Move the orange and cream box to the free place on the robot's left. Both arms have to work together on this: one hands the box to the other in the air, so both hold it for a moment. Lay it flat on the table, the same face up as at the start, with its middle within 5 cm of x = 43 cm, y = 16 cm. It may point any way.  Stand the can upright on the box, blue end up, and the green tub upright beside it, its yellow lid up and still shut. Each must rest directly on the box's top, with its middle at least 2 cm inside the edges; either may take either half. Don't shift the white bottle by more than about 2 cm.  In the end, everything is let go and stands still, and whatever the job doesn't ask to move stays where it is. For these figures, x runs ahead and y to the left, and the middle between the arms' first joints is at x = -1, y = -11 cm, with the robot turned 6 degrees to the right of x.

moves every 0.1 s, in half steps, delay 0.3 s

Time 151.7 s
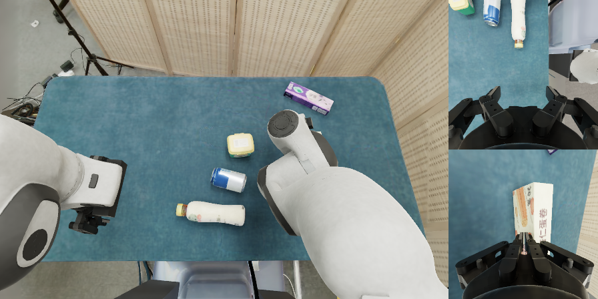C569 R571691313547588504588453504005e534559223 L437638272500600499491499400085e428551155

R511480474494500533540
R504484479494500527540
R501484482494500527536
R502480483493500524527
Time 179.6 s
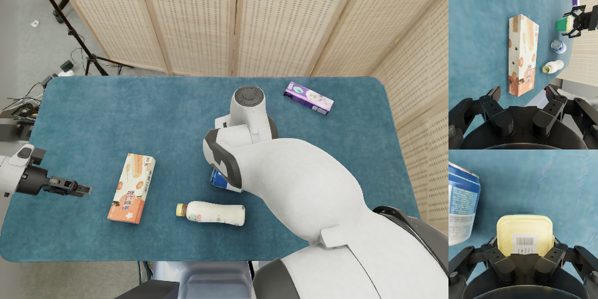C569 R516706330502600500489501599085e534572238 L398684284576564488564423496085e412559234

L491488469
L491488469
L491488469
L491488469
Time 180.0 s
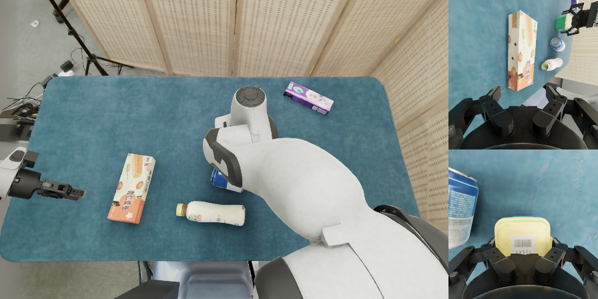C569 R515706330500600500490500600085e534572238 L396682282576564488564423496085e412558232

L495490473
L497494477
L501496482
L501498482
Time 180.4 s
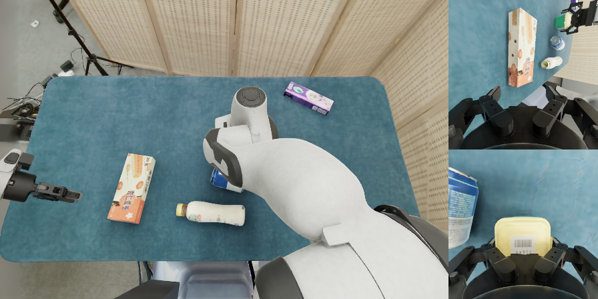C569 R515706330500600500490500599085e534572238 L394680280576564488564423496085e412557231

L502498483
L502498483
L501498484
L498498490
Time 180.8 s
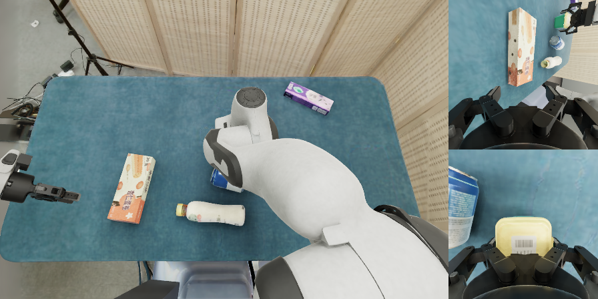C569 R516706330500600500490500599085e534572238 L394680279576564488564423496085e412556230

L498500496
hold
L499504501
L497504503
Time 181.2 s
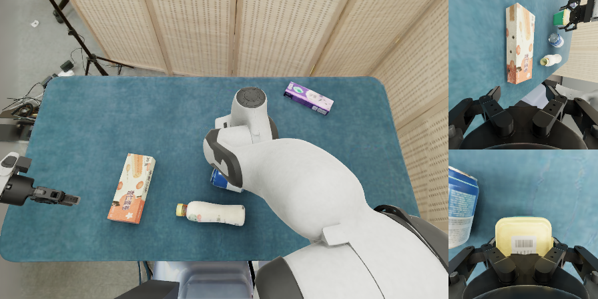C569 R516706330500600500490500599085e534572238 L394679277576564487564423495085e412556229

L497506503
L497506503
L499504501
L500504503
hold
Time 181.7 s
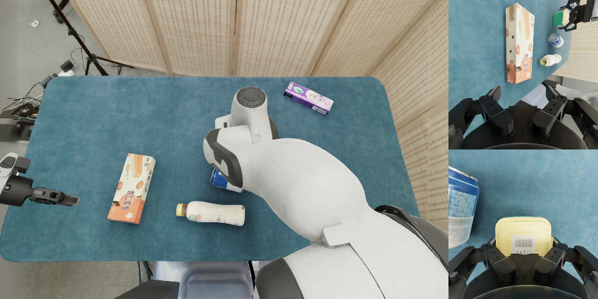C569 R516706330500600500490500599085e534572238 L394679277576564488564423494085e412555228

hold
R500500500499500499460
R500500500499500499460
R500500500499500499460
R500500500499500499460
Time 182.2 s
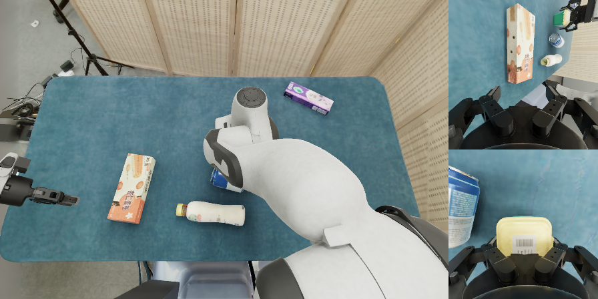C569 R516706330500600500490500599083e534572238 L394679277576564488564423494085e412555228

R500502500499500499460
R500502500499500499460
R500502500499500499460
hold
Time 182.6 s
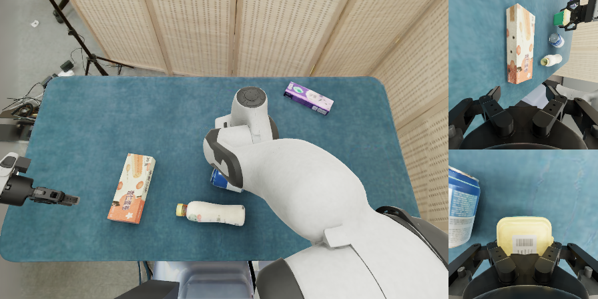C569 R515706330500600500490500599063e534572238 L394679277576564488564423494085e412555228

hold
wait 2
R496482502500502500490
R493462502500506500490
R479438499500516500490
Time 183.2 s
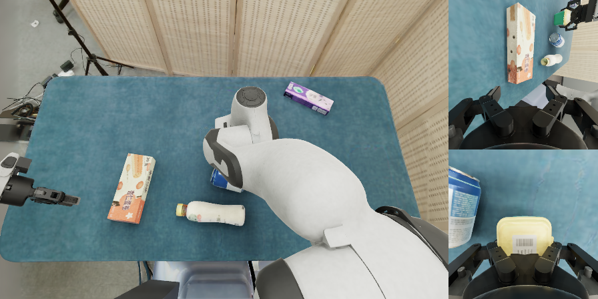C569 R515706329500600500489500599063e534572238 L394680277576564487564423494085e412556228

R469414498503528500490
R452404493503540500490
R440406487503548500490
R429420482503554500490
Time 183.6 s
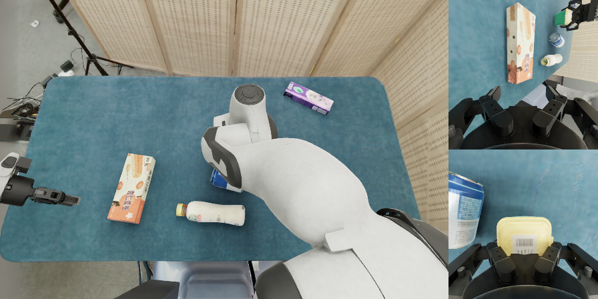C569 R514703329500600499493502600063e534570236 L394680277576564487564423494085e412556228

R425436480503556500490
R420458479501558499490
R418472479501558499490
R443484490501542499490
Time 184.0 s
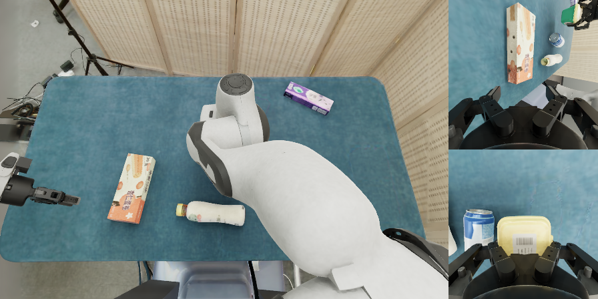C569 R506692327500600499511501599063e532566231 L394680277576564487564423494085e412556228

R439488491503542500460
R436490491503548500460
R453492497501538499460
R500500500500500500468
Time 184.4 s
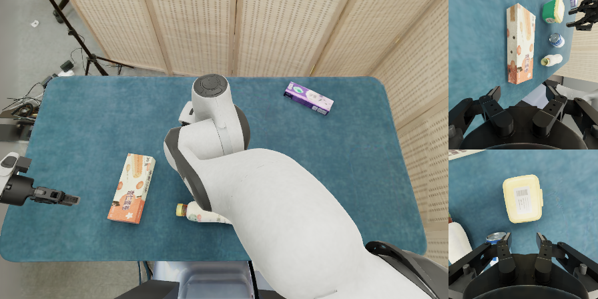C569 R492687323500600499538501593044e528564227 L394679277576564488564424494085e412556228

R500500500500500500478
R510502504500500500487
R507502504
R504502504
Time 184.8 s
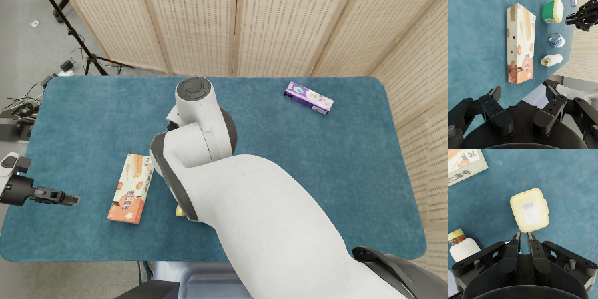C569 R485685320500600499549501587013e526564226 L394679277576564487564424494085e412556228

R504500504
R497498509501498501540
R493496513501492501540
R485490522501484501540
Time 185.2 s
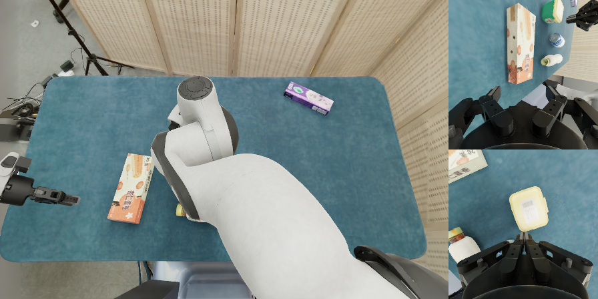C569 R486686320500600499548501587002e526564226 L394680277576564487564424494085e412556229

R477486530501476501540
R471484536503472500540
R470486540503470500540
R477494536501476501540
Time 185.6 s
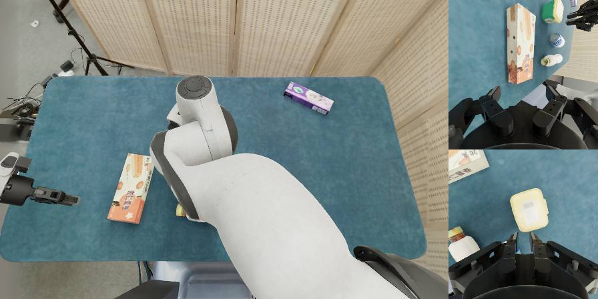C569 R485685321500600499545501589027e526565226 L394680277576564487564424494085e412556229

R481496534500478500536
R485498533500480500527
R485498530500482500518
R486498529501482501509
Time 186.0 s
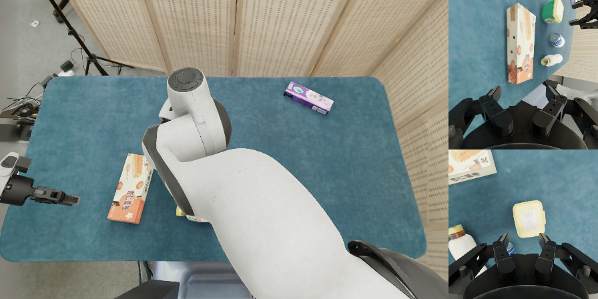C569 R481682324500600500535500594058e525565227 L394680277576564487564424494085e412556229

R485498527501484501500
R485496527501484501500
R486496526500486500500
R491498521500488500500
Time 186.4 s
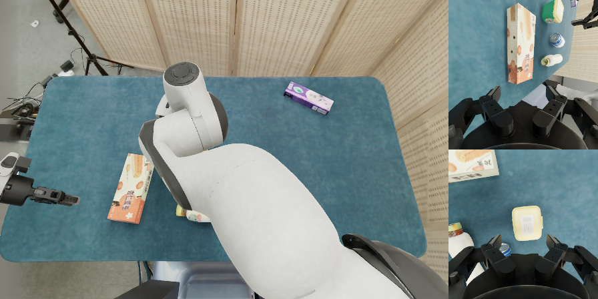C569 R479681326500600500528500596085e525567229 L394680277576564487564424494085e412556229

R495502520500492500500
R498504517
R499504516
R497504514
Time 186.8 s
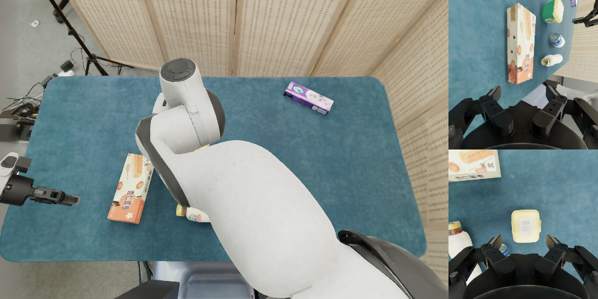C569 R477680328500600499523500597085e525568230 L394680277576564487564424494085e412556229

R499502513
R499502507
R499500504
hold
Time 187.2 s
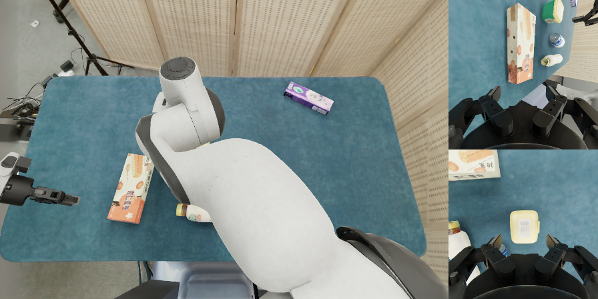C569 R477680329500600499521500598085e525569231 L394680277576564487564424494085e412556229

hold
hold
hold
hold
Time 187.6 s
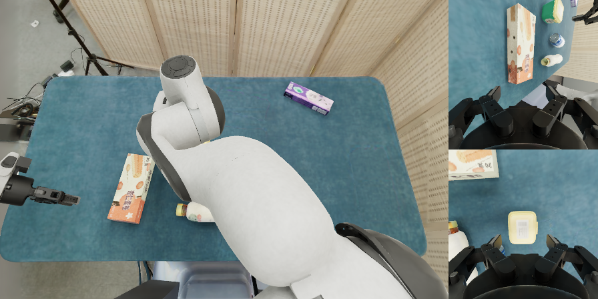C569 R477681330500600500520500598085e525570231 L394680277576564488564424494085e412556229

hold
R501516496
R501530496
R500552494501498499500
R500566494
R498570496
R500566497
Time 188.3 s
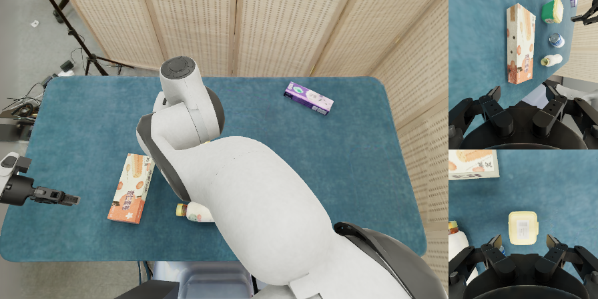C569 R477682330500600499520501598085e524571232 L394679277576564488564423494085e412556229

R500556500
R501546501
R500542503
R500542503
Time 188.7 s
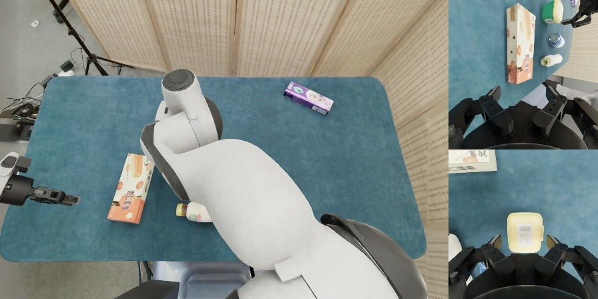C569 R477692329501600498519501598085e523574234 L394679277576564488564423494085e412556229

R500532503
R500530503
R500526503
R500526503
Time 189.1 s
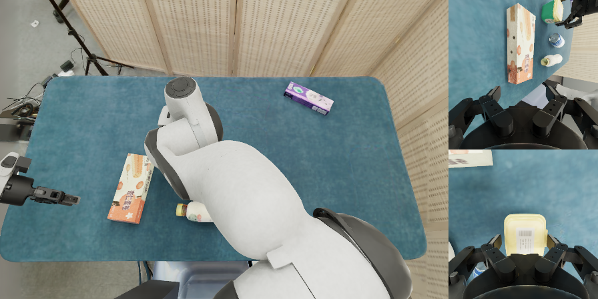C569 R477698329501600498519501598085e522577236 L394679277576564488564423494085e412556229

R497524503
R497524503
R499524504
R499524504
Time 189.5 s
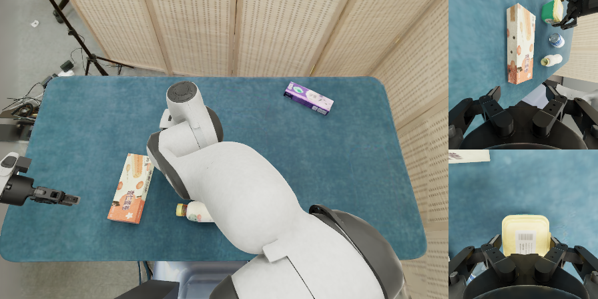C569 R477702328501600498519501598085e521578237 L394679277576564488564423494085e412556229

R499518504
R499512504
R497506506
R497504506
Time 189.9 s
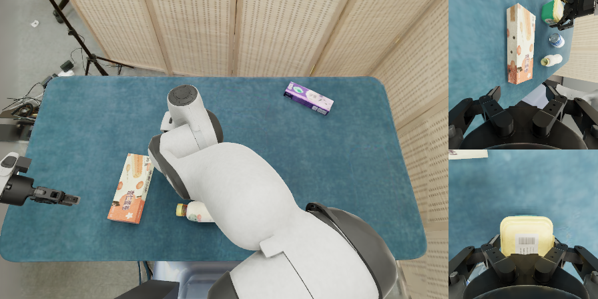C569 R477705328501600498519502598085e521580238 L394679277576564488564423494085e412556229

R499502504
hold
hold
R503502497
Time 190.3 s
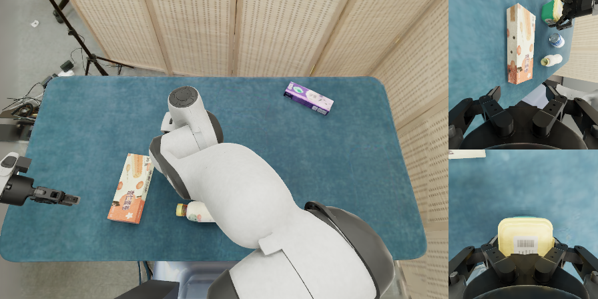C569 R477706329501600499519501598085e521580239 L394679277576564488564423494085e412556229

R501500496
hold
hold
hold
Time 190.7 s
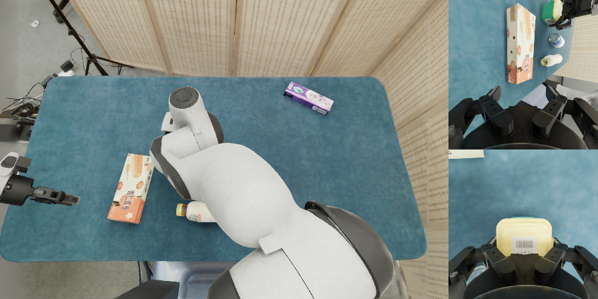C569 R477706329500600500519500598085e521580239 L394679277576564488564423494085e412556229

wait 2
R501498499500500500460
R501498499500500500460
R501498499500500500460
R501498499500500500460
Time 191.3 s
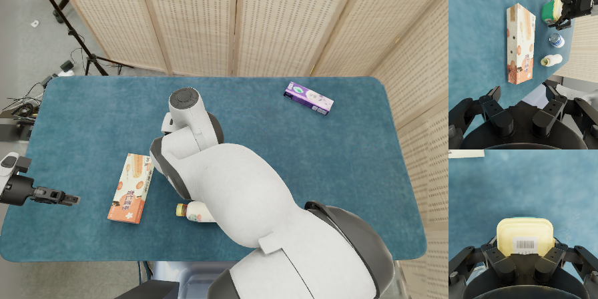C569 R477706329500600500519500598084e521580239 L394679277576564488564423494085e412556229

R501498499500500500460
R501498499500500500460
R501498499500500500460
R501500499
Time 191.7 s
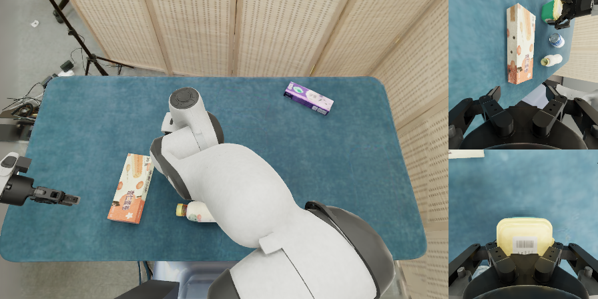C569 R477706329500600500519500598064e521580239 L394679277576564488564423494085e412556229

R501500499
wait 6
R497480497500504500490
R494462497500506500490
R484440493500518500490
R476424488499526499490
R464422480499538499490
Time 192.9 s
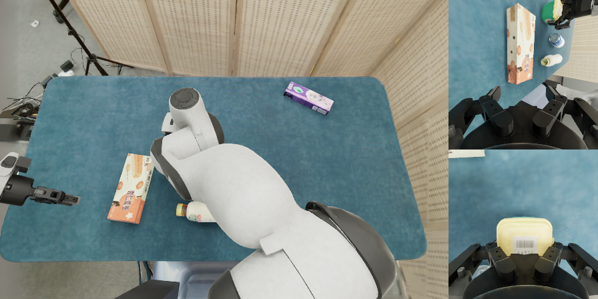C569 R477706329500600501519499598064e521580238 L394679277576564488564423494085e412556229

R456426474497546497490
R451434473497552497490
R450442471497554497490
R447454474497556497490
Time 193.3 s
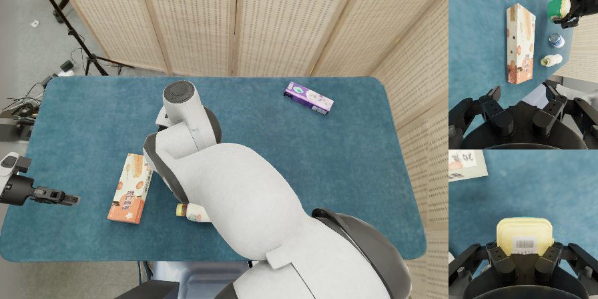C569 R473697328499600501532499595064e522576235 L394679277576564488564423494085e412556229

R443462476499556499490
R436472474497558500490
R430478475497558500490
R424482475497558500490
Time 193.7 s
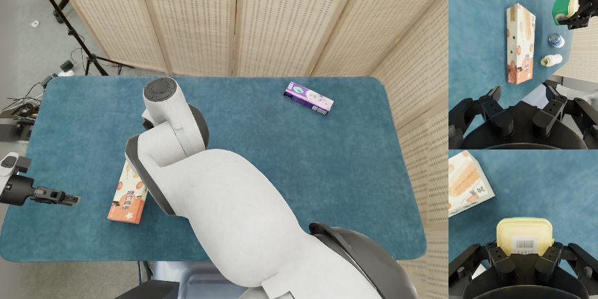C569 R466689324500600501555499583064e520573231 L394679277576564488564423494085e412556229

R423484476497558500490
R422486478497558500490
R420488479497558500490
R419492483497558500490
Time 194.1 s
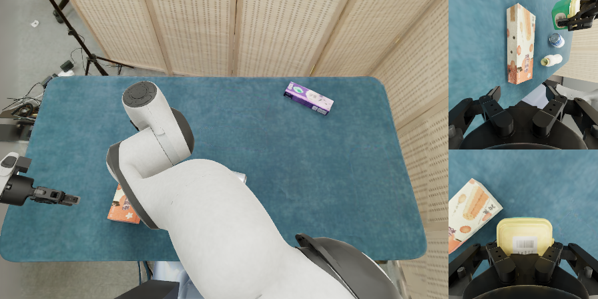C569 R457686319500600501576499565064e516572228 L394679277576564488564423494085e412556229

R418496485497558500490
R418500485497558500490
R416502483499556499490
R416506483499556499490
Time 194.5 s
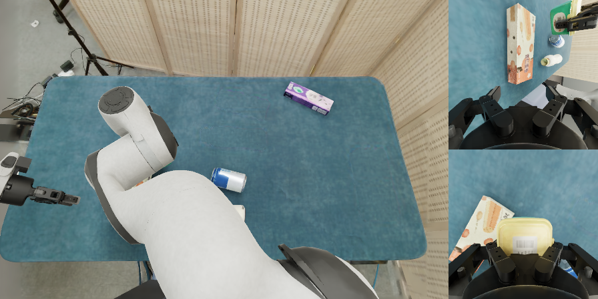C569 R447684313500600501591500541064e512573225 L394679277576564488564423494085e412556229

R413508483499556499490
R418512485497554500490
R423516487497550500490
R436522494499538499490
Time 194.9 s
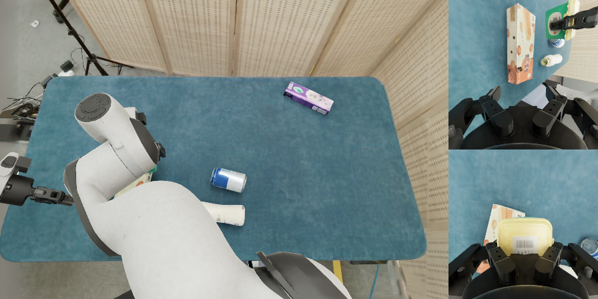C569 R438683309500600501599500514064e508575223 L394679277576564488564423494085e412556229

R450526500499528499490
R463530504499518499490
R473532508499510499490
R478524509499506499490
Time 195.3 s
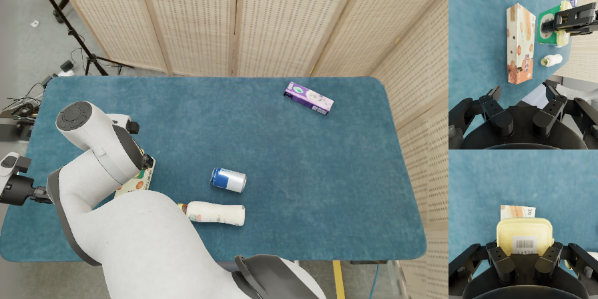C569 R430685306500600500600500493064e504578222 L394679277576564488564423494085e412556229

R479520510
R476518510
R476516510
R476516510
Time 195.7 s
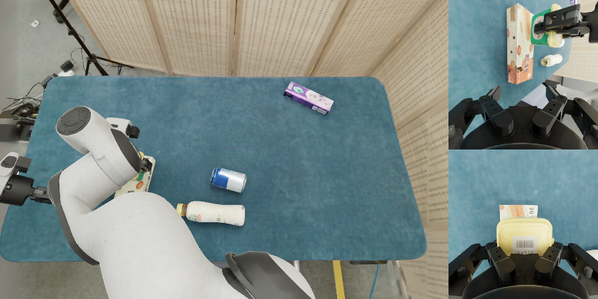C569 R428689305501600500599499487064e502581223 L394679277576564488564423494085e412556229

R476518510
R476516510
R476516510
R475512512
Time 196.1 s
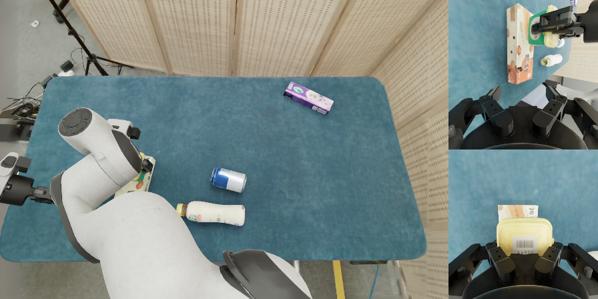C569 R428692305502600499599498486064e501583223 L394679277576564488564423494085e412556229

R475508512
R475506512
R475504512
R475504512
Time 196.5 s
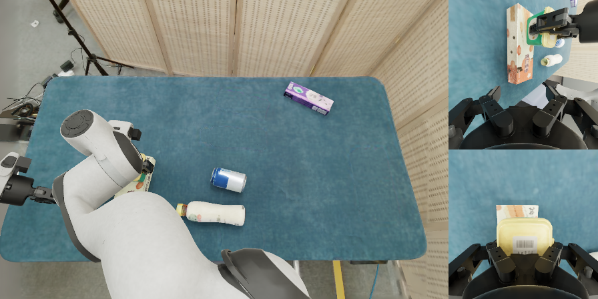C569 R428694305502600499599497486064e500584224 L394679277576564488564423494085e412556229

R475504512
R479504510
R485502507
R489500503
R494496500
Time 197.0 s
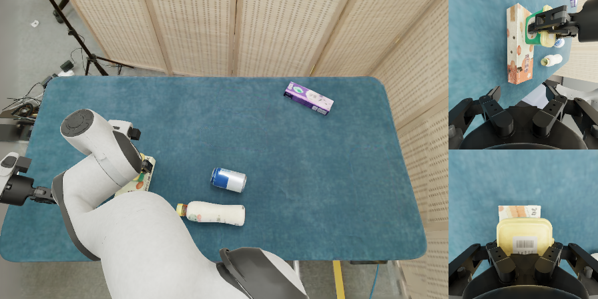C569 R427694306501600499599499485064e500585224 L394679277576564488564423494085e412556229

R501496499
R506496497
R508496497
R507498496
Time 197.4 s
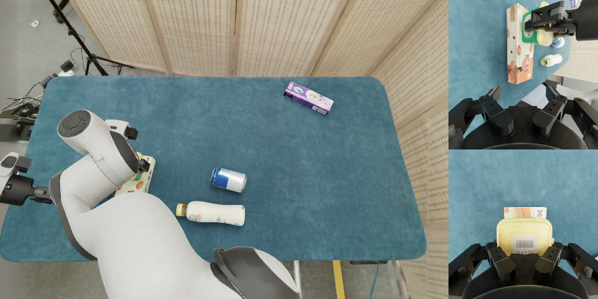C569 R424695307501600500599500485064e498587224 L394679277576564488564423494085e412556229

R504496496
R501496496
R501496496
R501496496
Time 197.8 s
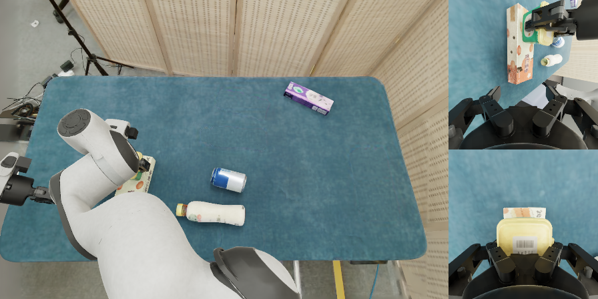C569 R425695307501600500599499485064e498587224 L394679277576564488564423494085e412556229

R501496499
R500496497499500501514
R501496499499500501507
R501498499499500501507
R503500497
